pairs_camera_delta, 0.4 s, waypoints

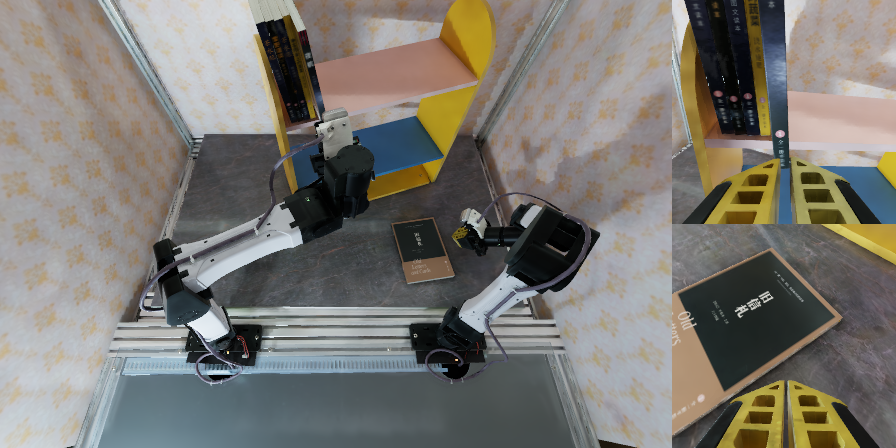R 374 40 895, -66 4 75, 45 -78 44, 0. L -13 -188 587, -23 -85 48, 96 -26 -1, 5. Camera 854, 0 -48 -87

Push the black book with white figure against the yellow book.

R: position x=+0 y=+0 z=+0 rotation rx=+0.1 ry=+0.0 rz=+0.0 | L: position x=+0 y=+1 z=-5 rotation rx=+0.7 ry=+1.1 rz=+0.1 grip=-1
